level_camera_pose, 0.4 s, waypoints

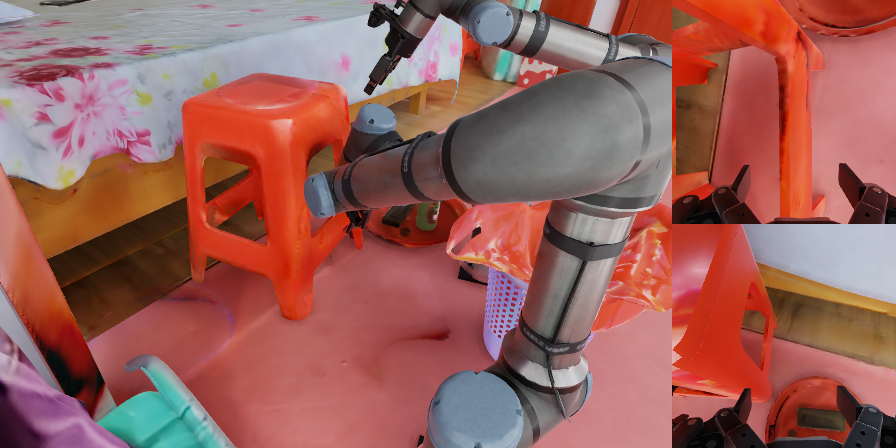R 93 330 1109, -46 87 19, 38 0 92, 87. L -7 575 868, -27 92 28, 82 37 -43, 87. Camera 761, 0 56 83, 100 0 0
R523583527454587519538500592087 L498644467473592528582537457087

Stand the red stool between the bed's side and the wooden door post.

L494654471473592528582537457087
